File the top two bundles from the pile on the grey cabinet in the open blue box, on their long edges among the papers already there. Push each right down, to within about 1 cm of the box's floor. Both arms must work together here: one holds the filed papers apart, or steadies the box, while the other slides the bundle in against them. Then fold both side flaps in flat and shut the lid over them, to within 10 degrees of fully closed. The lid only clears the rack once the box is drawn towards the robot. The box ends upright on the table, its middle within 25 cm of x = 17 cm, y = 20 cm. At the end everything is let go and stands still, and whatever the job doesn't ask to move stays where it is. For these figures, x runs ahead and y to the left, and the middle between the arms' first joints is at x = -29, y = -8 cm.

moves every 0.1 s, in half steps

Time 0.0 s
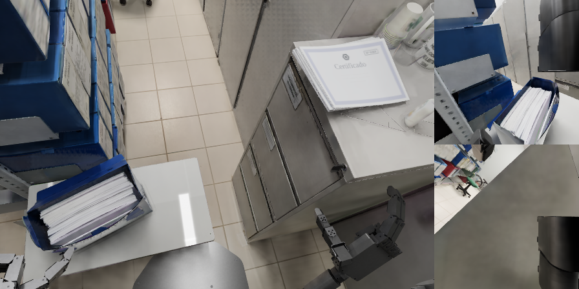C563 R613690292482538591402501480162e628684219 L387690262479537590590471533168e380679201

L501502504500498498500e502500500
L506506512497494495500e508504502
L508510527494488490500e515506505
L512516540493484486500e523508509
L517520551492478482500e530510511
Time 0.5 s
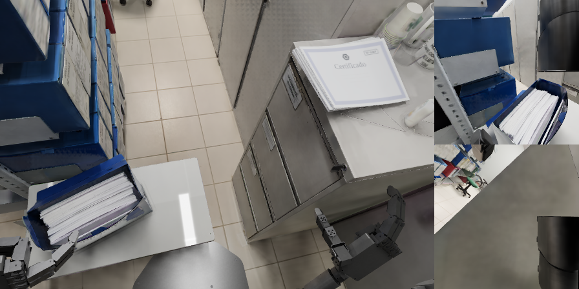C563 R613690292482538591402502480162e628684219 L388693270471543586582465545168e384680203

L521524560489474477500e537512510
L526530565485470474500e542512514
L531534571484468472500e547512517
L537538572480468469500e551510518
L545540572476468468500e555508521
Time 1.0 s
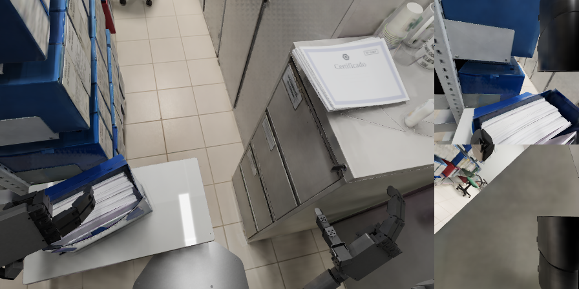C563 R613690292482538591402502480162e628684219 L395702290461565565552457574168e396683207

L553542572477468466500e557504521
L560542571475468466500e559502520
L567540566473470465500e559498522
L572538561475474466500e559494522
L578534555475476468500e557492519
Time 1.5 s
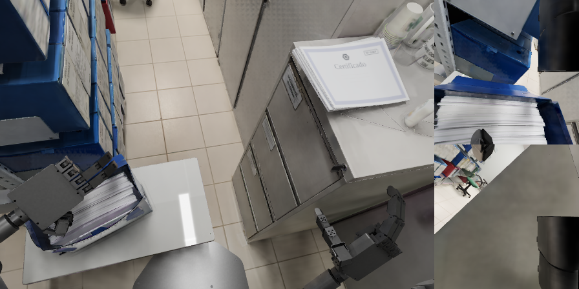C563 R613690292482538591402502480162e628684219 L411713309472590534512468594168e412682213

L581528549474476470500e556490517
L582524545476478472500e554488516
L581518539477482474500e548486515
L577512532481484477500e544484514
L570508526482486481500e539486511
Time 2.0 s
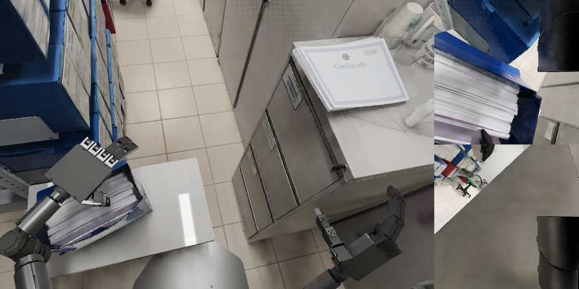C563 R613690292482538591402502480162e628684219 L432719320491599508486491599168e425679216

L561504522485490484500e531486509
L550502515491492488500e525488508
L539500511492494490500e520492504
L523500505495498495500e509494504
L508500500e502498500
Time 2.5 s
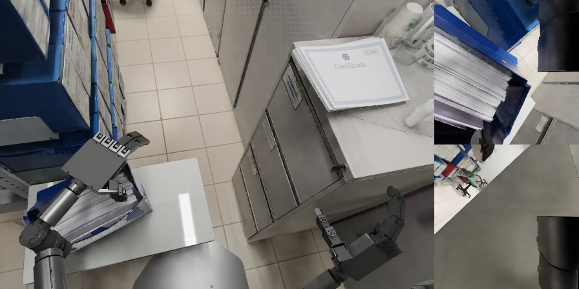C563 R613690292482538591402502480162e628684219 L441719323500600500479500598168e431677218

hold
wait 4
R491494494497500497500 L504510501500500500494
R484486488495498493500 L506522501500500500494
R488488491497496495500 L504516501
R488490491497498495492 L504516501
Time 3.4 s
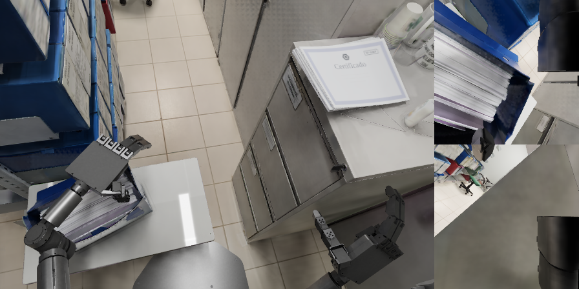C563 R610688290483541590402505479160e630684218 L442723323499600500480500598163e431676218

R484486488495498493492e504496482 L504522501
R488490491497498495500e502496480 L504516501e486504499
R490490490495500497494 L504514501e484504498
R484486488493498494494 L504520501
R488490491 L504516501
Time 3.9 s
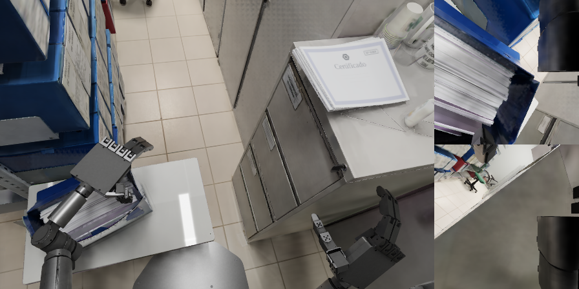C563 R606684287484546587403509477150e631683216 L444728324500600500480500598164e429676219

R488490491497498495495 L502516500
R482486488494498492495 L504522501
R488488491497498495500e501496478 L504516501
R488488491497498495495e499496475 L503514503
R485488486494500492495 L503520503
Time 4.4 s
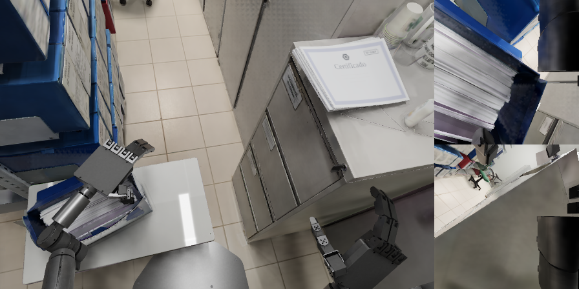C563 R603681285486551585404514475143e632682213 L445733324499600500480500598164e429675221

R488490491 L504516501
R488490491497498497494 L508510502
R482486488495496493494 L513510505
R488490491497498495500 L511506505
R488490491495498495495 L512500503500502500500
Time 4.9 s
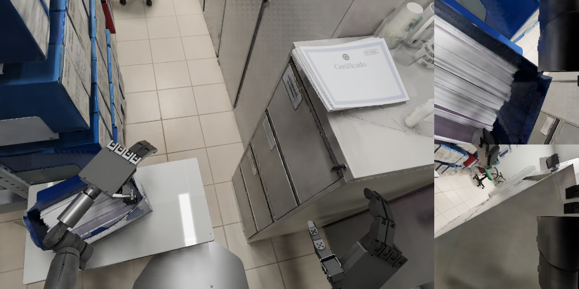C563 R599678282487555583405518473137e633681211 L447736325499600500480500598164e428674223

R482486488494498492495 L516500504e496498501
R490488491 L511500505
R488488491497498497495 L510500500
R482486490495498493495 L511498498500502498500
R487490493497500495500 L509498498
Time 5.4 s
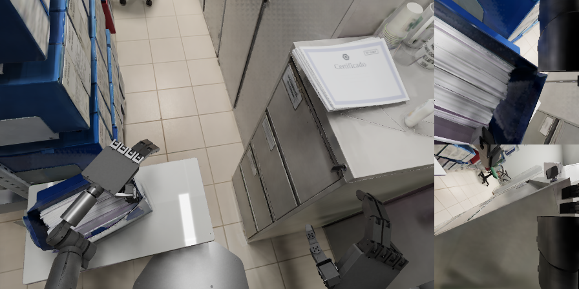C563 R595675279489559580407522471130e633681209 L448736326498600500481499598163e428673224

R487490495495500495500 L509500498500502500500
R481484494494500492500 L511500496
R489488495 L509498496
R488490499497500495494 L509498496498504498500
R480486498494502490494 L512500494
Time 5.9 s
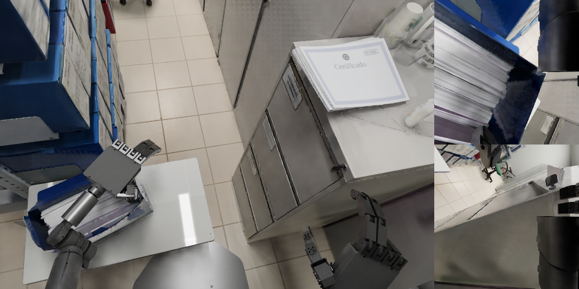C563 R591672278494563577408527471126e632681208 L450735326498600501483499598163e428673223

R488490497 L509500496
R489490502498502498500 L511500496498502498500
R483486504495502493500 L513498495498504498500
R480484506495504493500 L514498493500506498500
R482484508495506493500 L514498493500506500500
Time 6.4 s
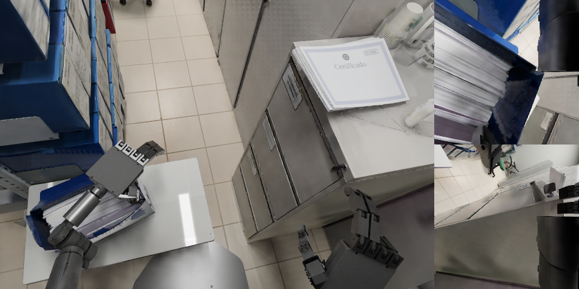C563 R586668279500567575409532472126e628681207 L452735325498600501486499599163e428673223

R481484510495506493500 L516498491498506500500
R481484510495506493500 L516498491498506498500e489504495
R481484512495506493500 L516498491498506498500e487504495
R483486513495504493500 L517500489500508500500
R483486511495504493500 L517500489500506498500
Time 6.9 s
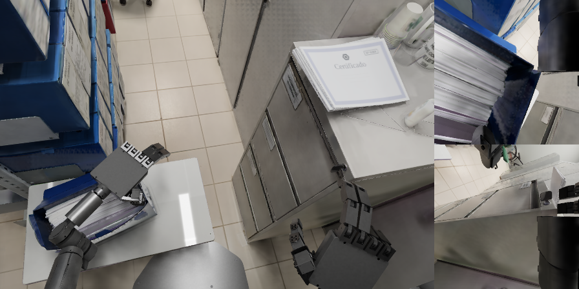C563 R581664282510570571411538475126e621682207 L456734323498600501491498600163e427674223

R481484510497506493500 L517498489498506498500
R481484512497506493500 L517498489498506500500
R482486514496506491500 L514498491498506500500
R484488515496506491500 L517498489498506498500
R484488515495506493500 L517498489498506498500
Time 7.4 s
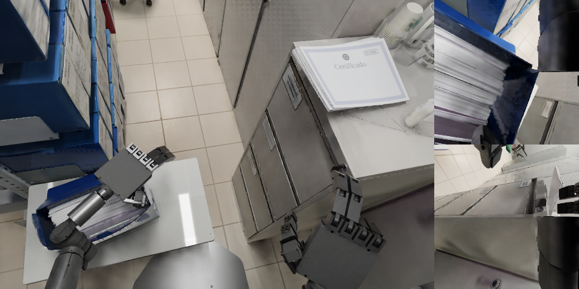C563 R576660286520571568413544479126e614683208 L459734321498600501497499600163e426674222

R486488515495506493500 L515500489498506500500
R486488517495506493500 L515500489500506500500
R487490520495506493500 L517498489500506498500
R487490520497506493500 L517498487
R489490520497506493500 L515498487498504500500
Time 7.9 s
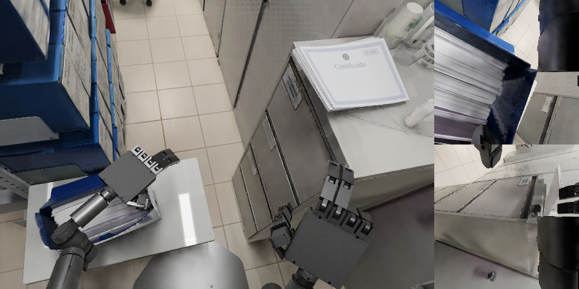C563 R573657291529572564415550482126e607683211 L463733318498600502501498600163e427675221

R489492522495506493500 L515500487
R490492524496506491500e480504534 L515500487498504498500
R490492524496506491500e482506541 L515498487
R488490524497504493500 L515498487
R490492524495506493500 L515498487
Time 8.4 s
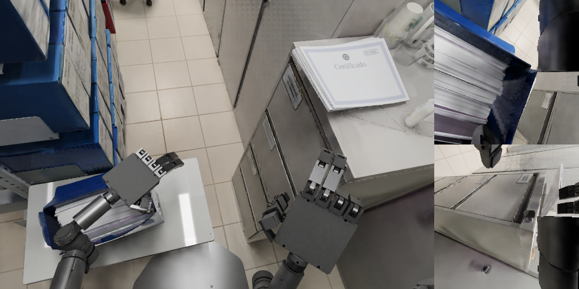C563 R570656297539571558419556484126e602684218 L466733316498600501503499600163e428676219

R492494525495506493500 L516500485498504500500
R490492524495506493500e483500537 L516500485
R490492524496506491500e482500543 L513498487
R488490524498504491500 L513500487
R491494523495506493500 L513500487498502498500
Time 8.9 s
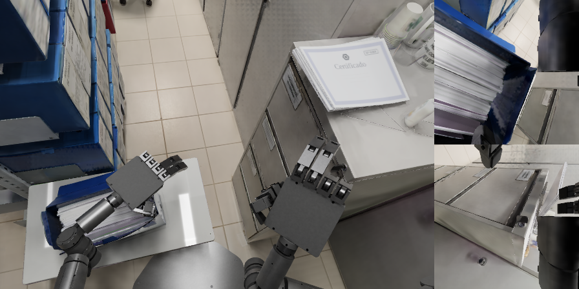C563 R568654304548570553423562486126e596683226 L469732313498600501505499600163e429678216

R490494524495506493500 L516500485e492508488
R490492524496506491500e486494542 L516498485498502500500e493508486
R493492523496506491500e487494546 L514498483500504500500
R491490523497504493500 L514500485
R493492521497506493500 L513500487
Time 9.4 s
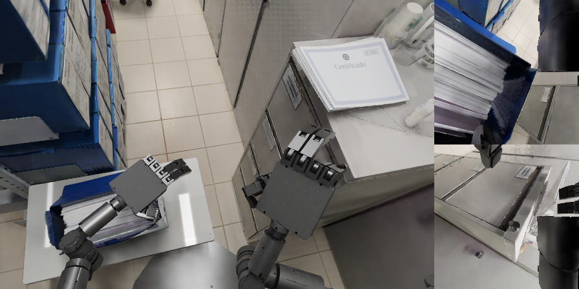C563 R566652310556568547427568488126e592681234 L472732310498600502507498600163e429679212

R496492518498506491500 L514498485498502500500
R496492518496506491500e492490537 L514500485
R496494516495506493500e491490541 L514500485498504498500
R495490515498504491500 L514498485
R497490514496506491500 L514500485
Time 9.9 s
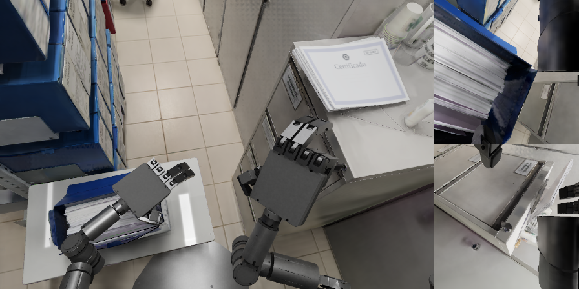C563 R565650315564565541433573489126e589679241 L475731307498600502509498600162e430680210

R499492512495506493500 L514500485
R499492512495506493500e495490530 L509500490
R502494511496506491500e496488534 L505500495e490502500
R500490510498504491500 L493498496e481504502
R500492510495506493500 L480494498
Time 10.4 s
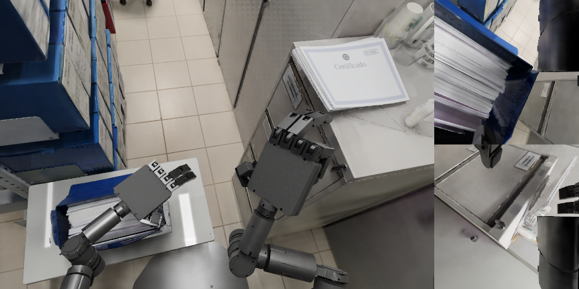C563 R565648318571561534438578490126e587676248 L475731305499600501509499600163e429681208

R501474531493510486500 L484468498
R503454550490514479500e485468558 L490444498
R505450552490514481500e485460564 L494436499502502500460
R504446554492514480500 L496434501502502502460
R503468531496508489500 L498464500500500502460
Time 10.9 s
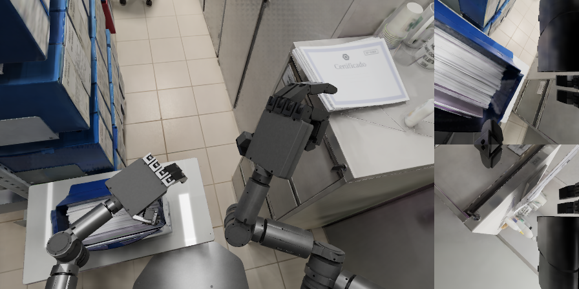C563 R566638330585550519451587489126e583668259 L474716304500600500510500599111e424683206

R499492506 L498492502502500500460
L500502500500500500463
L500500500500500500479
hold
hold
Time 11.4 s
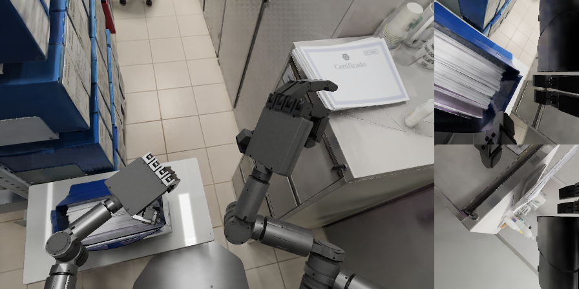C563 R566637330585550519451587489126e583668259 L474716305500600500510500600063e424683206

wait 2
Le498500502
L497498505505502505500e497498503
L493494511511506513500e498498508
L490488516515506516500e496496509
L485484521520508519500e493496511
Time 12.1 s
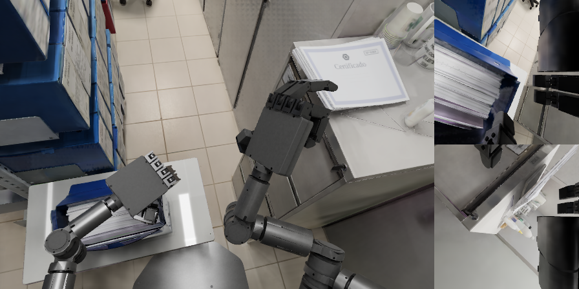C563 R566637330585550519451587489126e583668259 L472714307490599510515491599063e423682208

L482480527525510524500e493496515
L480472532528510529500e492494517
L477466538533512534500e492492519
L476458542539514537500e491492521
L475450546542516540500e489490522
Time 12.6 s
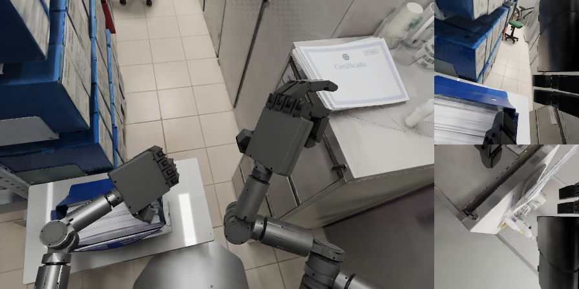C563 R566637330585550519451587489126e583668259 L466705317463582543533468589063e421680212

L477442548544518543500e488488526
L477432548547518546500e488488526
L477420548550518550500e486486526
L481412547552518553500e486484527
L486404544554518553500e486484527
